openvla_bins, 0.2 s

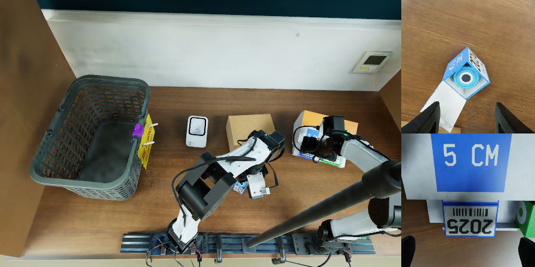R 460 70 977, 7 17 98, 96 25 -11, 89. L 165 164 879, -6 55 84, -96 20 -19, 47. Camera 940, 4 -54 -84

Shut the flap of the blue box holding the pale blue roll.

128 128 128 128 128 128 228 128 123 121 127 128 128 122
